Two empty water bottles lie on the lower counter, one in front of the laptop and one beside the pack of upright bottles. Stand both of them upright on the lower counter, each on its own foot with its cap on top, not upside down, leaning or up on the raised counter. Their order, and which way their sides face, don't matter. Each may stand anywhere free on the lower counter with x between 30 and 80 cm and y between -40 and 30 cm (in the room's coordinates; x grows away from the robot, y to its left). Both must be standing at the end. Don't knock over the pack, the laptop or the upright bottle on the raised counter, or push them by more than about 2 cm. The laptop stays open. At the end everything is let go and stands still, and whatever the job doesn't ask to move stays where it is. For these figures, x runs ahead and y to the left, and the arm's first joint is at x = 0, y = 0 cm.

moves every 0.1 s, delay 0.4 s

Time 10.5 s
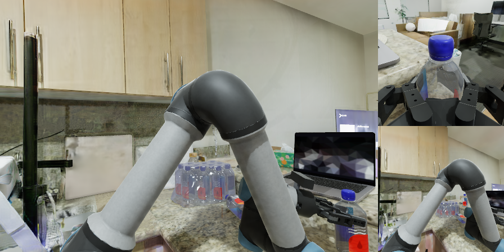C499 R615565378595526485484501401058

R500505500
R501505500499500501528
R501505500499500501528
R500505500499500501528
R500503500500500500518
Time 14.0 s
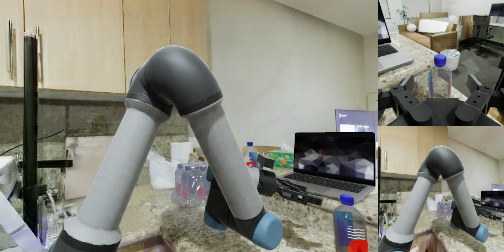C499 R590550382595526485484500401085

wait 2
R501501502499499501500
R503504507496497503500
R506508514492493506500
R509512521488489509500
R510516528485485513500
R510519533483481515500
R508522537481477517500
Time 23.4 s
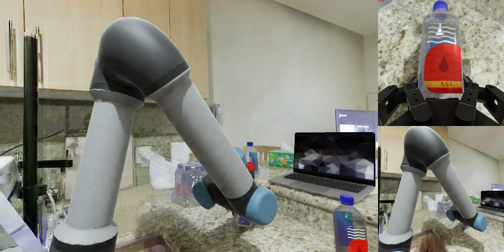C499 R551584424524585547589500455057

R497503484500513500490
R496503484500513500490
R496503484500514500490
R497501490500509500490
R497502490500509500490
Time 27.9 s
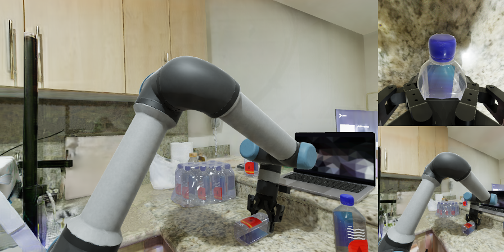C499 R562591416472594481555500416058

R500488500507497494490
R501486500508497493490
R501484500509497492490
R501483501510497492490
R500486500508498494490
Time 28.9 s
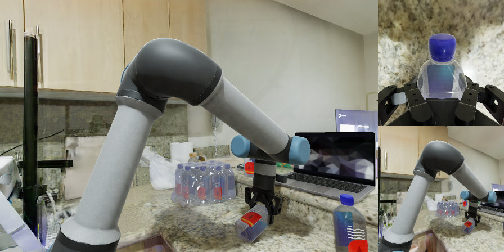C499 R563584416485599495560505420058

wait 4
R500494501506498495490
R500488501511496490490
R500487501511496491490
R501487501511496490490
R502486502513496489490
R501484501516495486490
R501484502516495486490
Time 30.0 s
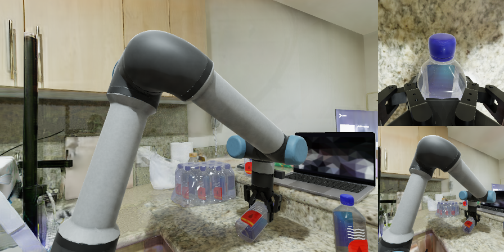C499 R563580416493600503563507422057

R501486501516494486490
R501486502516494486490
R501487501516494486490
R501488502516495486490
R501489501516495486490
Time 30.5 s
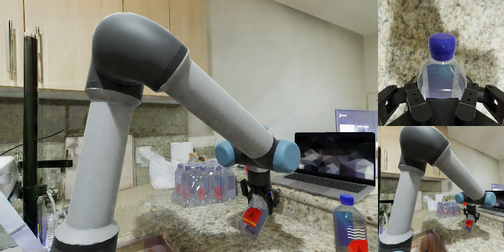C499 R563574417511596525570510429057

R501490501516495487490
R500491501516494486490
R500492502516494486490
R500495502516494486490
R500497501516494487490
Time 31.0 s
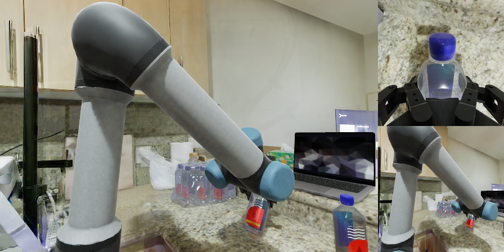C499 R564568417528582550578510438057

R500500501516494487490
R500500501515495487490
R500502501515495487490
R500502500516495487490
R500506500510496492490
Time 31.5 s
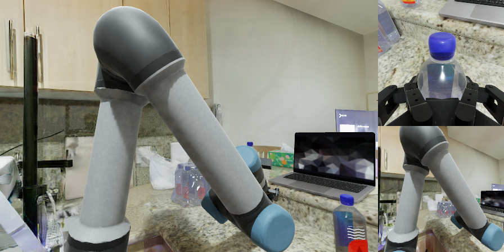C499 R564564418539558571585506448057

R500508500504498497490
R500509501
R500509501
R500508501
R500506500
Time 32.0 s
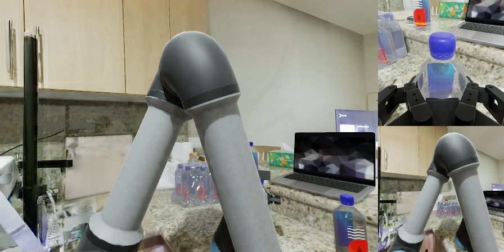C499 R564564418542534584589500455057

R500504500
R500503500
R500503501500500501528
R500503501500500501528
R501503501500500500528
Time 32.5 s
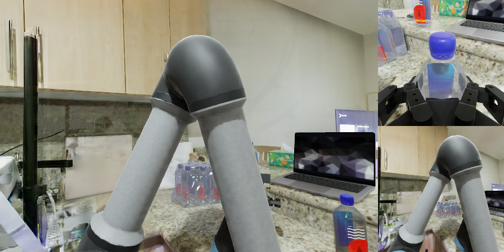C499 R564567418542534584589500455057

R501502500500500500518
R500500498500500500505
R498498496
R496496491
R494494488
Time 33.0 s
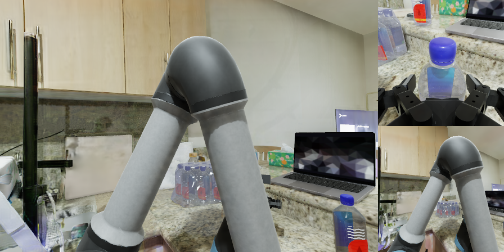C499 R564568418542535584590500455085

R493493486
R494494489
R495493490
R495491489
R494489488
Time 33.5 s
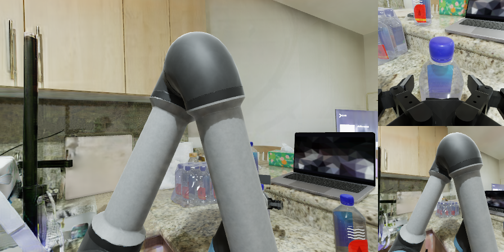C499 R562567414542535584589500455085

R493490487
R494491489
R495490490
R495488491
R495486490
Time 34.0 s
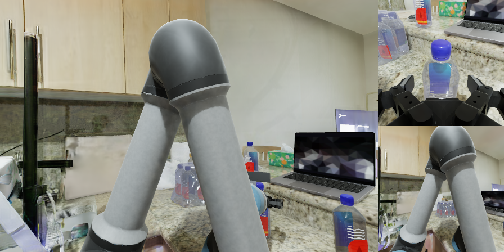C499 R560563409542535584589500455085

R495486490
R496489492
R497494496
R498498499
hold
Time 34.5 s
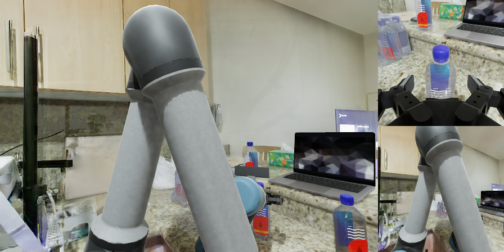C499 R557559405542535584589500455085

hold
hold
hold
hold
hold
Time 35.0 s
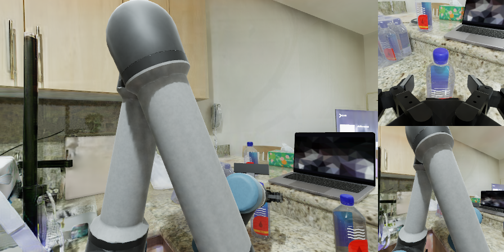C499 R557557403542535584589500455085

hold
hold
hold
hold
hold
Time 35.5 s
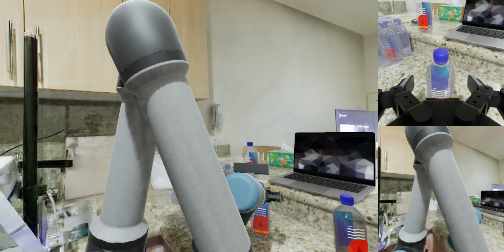C499 R556556403542535584589500455085

hold
hold
hold
hold
hold
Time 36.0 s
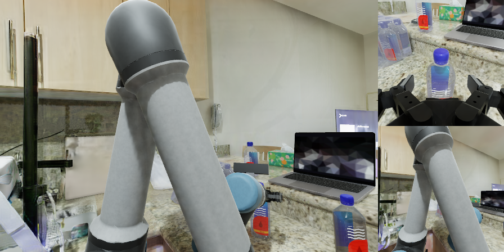C499 R556556403542535584589500455085

done
